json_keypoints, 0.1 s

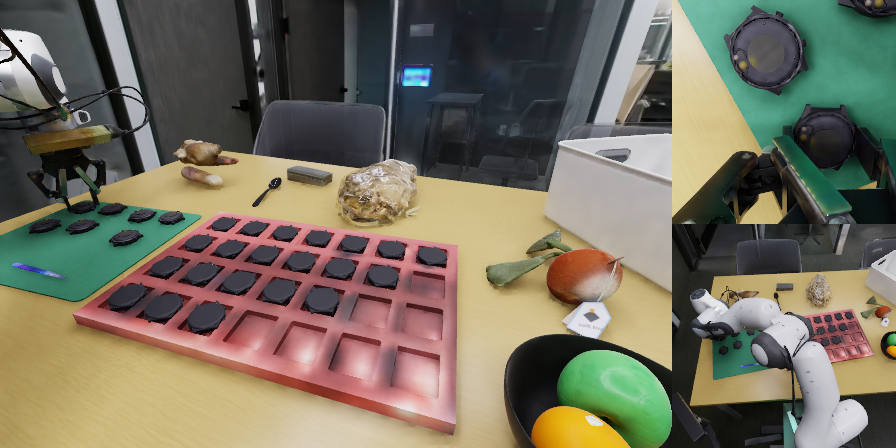R 508 507 19, 0 0 -100, -97 26 0, 46. Camera 156 -345 330, 78 41 -47, 46 -89 -2
{"arm": {"points": [508.4, 507.1, 139.0, 539.8, 498.9, 18.8, 476.0, 515.8, 19.1]}}

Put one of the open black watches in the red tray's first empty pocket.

{"arm": {"points": [507.1, 506.8, 151.5, 519.2, 503.7, 31.4, 494.0, 510.4, 31.5]}}
